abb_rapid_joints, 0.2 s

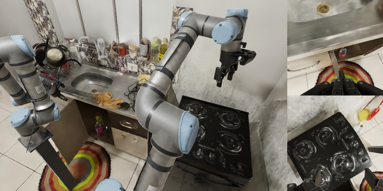R joints -93 -122 -26 -125 80 105, 632 -572 1143, -6 -17 -98, -95 31 0, 87. L joints -28 -100 -155 -4 67 63, 359 533 658, 42 -2 -91, -5 -100 0, 1. Camera -116 -616 1628, 62 43 -66, 57 -82 0
T_ROB_R: MoveAbsJ [-93.0,-121.7,-26.1,-124.8,80.4,105.2], vmax, fine, tool0;
T_ROB_R: g_MoveTo 87.2;
T_ROB_L: MoveAbsJ [-27.9,-99.9,-155.0,-4.1,67.5,62.6], vmax, fine, tool0;
T_ROB_L: g_MoveTo 0.6;

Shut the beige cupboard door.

T_ROB_R: g_MoveTo 87.6;
T_ROB_L: MoveAbsJ [-20.2,-97.9,-153.6,-15.5,62.6,83.5], vmax, fine, tool0;
T_ROB_L: g_MoveTo 0.0;
